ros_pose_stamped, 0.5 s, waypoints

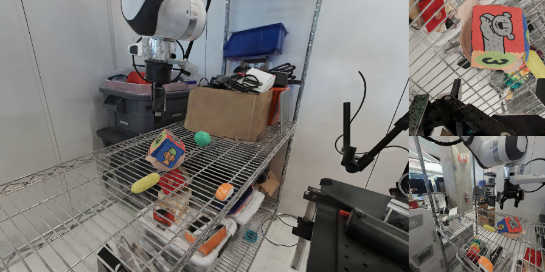R 803 -72 165, 8 4 -100, -77 64 -4, 89. Camera 354 333 345, 52 -77 -37, -82 -57 4
pose: {position: {x: 0.8026, y: -0.0723, z: 0.1646}, orientation: {x: -0.425, y: 0.904, z: -0.002, w: 0.045}}
gripper: {position: 0.0886}

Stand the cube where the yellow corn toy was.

pose: {position: {x: 0.8057, y: -0.0666, z: 0.0871}, orientation: {x: -0.420, y: 0.907, z: 0.000, w: 0.039}}
